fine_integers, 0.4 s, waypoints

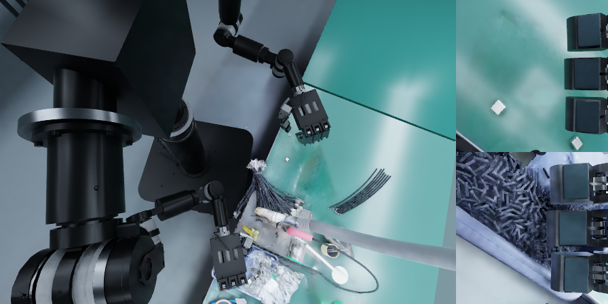R 317 -446 15, -1 -6 -100, 27 96 -6, 14, tips -113 -72 125, -90 -88 120, -67 -106 120, -45 -125 114. L 453 88 103, 0 12 -99, 92 -38 -5, 31, tips -112 68 129, -100 102 127, -78 123 128, -54 140 120. Base. Camera 253 -316 920, -6 31 -95, 98 19 0
31729,-44587,1534,-4259,-31096,916,1366,-11313,-7217,12463,-9050,-8821,11997,-6694,-10610,12032,-4515,-12498,11357,45326,8819,10319,-25216,-16900,-1011,3105,-11205,6761,12932,-10050,10240,12731,-7812,12288,12793,-5446,14022,11991,0,0,0

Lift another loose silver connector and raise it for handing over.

31790,-44613,1449,-4157,-31141,585,1335,-11255,-7224,12463,-9058,-8832,12002,-6712,-10635,12043,-4517,-12475,11222,45320,8842,10305,-25218,-16971,-925,3042,-11246,6818,12883,-10018,10195,12691,-7777,12236,12755,-5416,13976,11967,5,3,4
